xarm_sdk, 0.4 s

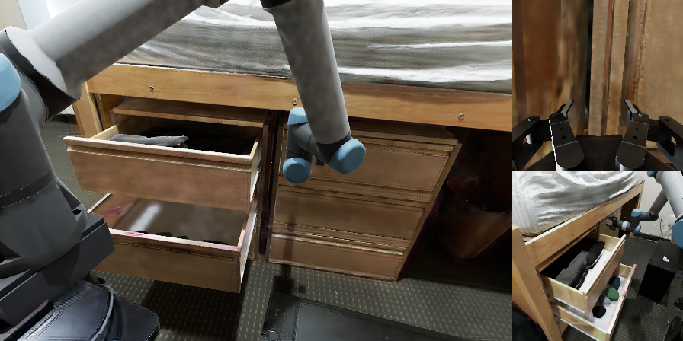R 743 -253 -451, 99 13 2, 2 -5 -100, 55. Camera -135 -374 -128, 83 28 -49, 34 -94 4
arm.set_servo_cartesian([743.4, -253.4, -450.9, -89.0, -2.8, -82.9])
arm.set_gripper_position(549)

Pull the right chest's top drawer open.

arm.set_servo_cartesian([751.8, -252.5, -458.2, -90.2, 0.1, -85.0])
arm.set_gripper_position(548)
